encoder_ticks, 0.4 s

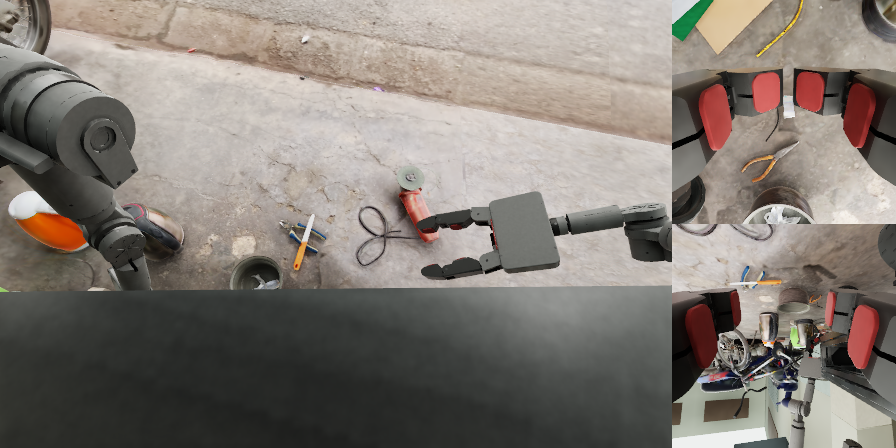R joints 136 -46 -19 39 -4 70 36, 427 -248 255, 1 85 -53, -100 2 1, 106. L joints -165 -115 101 88 -162 -11 3, 198 466 177, -27 29 -92, 77 64 -2, 2. Torso joints 151. Base. Camera 139 1 1068, 41 -1 -91, -1 -100 0
3592,1527,1828,2486,2008,2844,2456,106,166,734,3195,3050,205,1919,2080,2,151,0,0,2048

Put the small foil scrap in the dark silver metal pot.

3582,1507,1820,2447,2023,2860,2445,106,166,734,3176,3022,270,1906,2028,0,159,0,0,2048
